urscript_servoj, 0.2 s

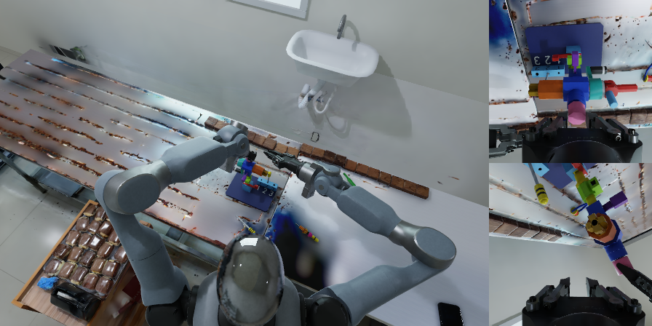R joints -133 -30 99 107 -61 9 0, 601 -51 252, 63 71 -31, -60 70 39, 23. L joints 91 75 -69 -94 14 -40 21, 565 22 260, 44 -19 -88, 43 90 2, 26. Camera -125 12 1229, 56 2 -83, 7 -100 2
servoj([-2.3171, -0.5264, 1.7244, 1.8725, -1.0690, 0.1645, -0.0006]) # right
rq_move(198) # right
servoj([1.5851, 1.3071, -1.1985, -1.6345, 0.2452, -0.6935, 0.3645]) # left
rq_move(192) # left

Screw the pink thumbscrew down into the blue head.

rq_move(196) # right
servoj([1.6426, 1.2251, -1.2486, -1.6099, 0.4904, -0.7784, 0.1953]) # left
rq_move(222) # left
